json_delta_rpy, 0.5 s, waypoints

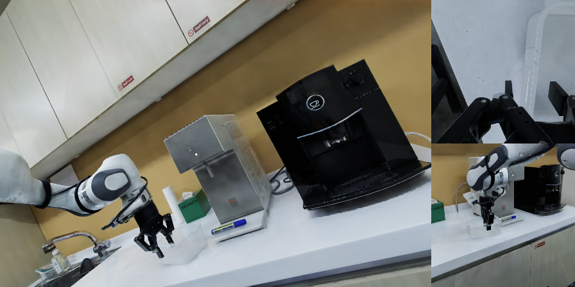R 575 229 59, 5 -2 -100, 96 -29 5, 48. Camera 35 -305 273, 93 36 3, 34 -83 -45

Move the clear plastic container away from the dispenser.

{"arm": {"position": {"x": 0.5, "y": 0.9, "z": -0.4}, "rotation": {"roll": -0.1, "pitch": -0.1, "yaw": 0.1}, "grip": 0.09}}
